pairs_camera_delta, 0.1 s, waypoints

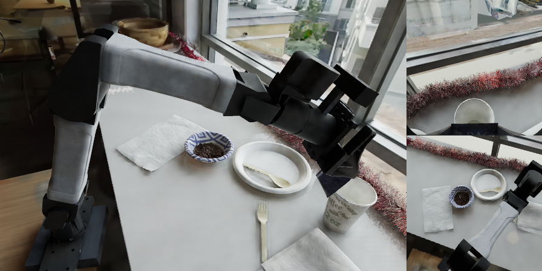R 270 52 495, 90 34 29, 4 58 -81, 63. Camera 507, 4 -82 -58

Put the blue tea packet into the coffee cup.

position x=+50 y=-7 z=-5 rotation rx=+0.6 ry=+7.8 rz=-11.8 grip=-4
